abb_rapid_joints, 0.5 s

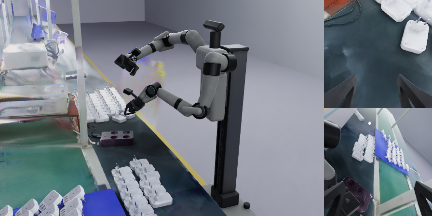R joints -51 73 -55 -94 45 -54 -53, 442 -160 356, 15 97 -18, 76 1 65, 89. L joints -9 5 -43 -113 18 67 9, 457 -136 109, 52 -50 -69, -70 -72 0, 53. Camera 921 1695 819, -32 -88 -34, -94 35 0
T_ROB_R: MoveAbsJ [-50.9,72.7,-55.1,-94.1,44.7,-53.6,-53.1], vmax, fine, tool0;
T_ROB_R: g_MoveTo 88.8;
T_ROB_L: MoveAbsJ [-8.7,4.7,-43.0,-113.2,17.6,66.7,9.4], vmax, fine, tool0;
T_ROB_L: g_MoveTo 52.9;

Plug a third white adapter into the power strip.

T_ROB_R: g_MoveTo 89.8;
T_ROB_L: MoveAbsJ [1.0,3.9,-34.7,-125.5,11.4,78.1,11.0], vmax, fine, tool0;
T_ROB_L: g_MoveTo 53.8;
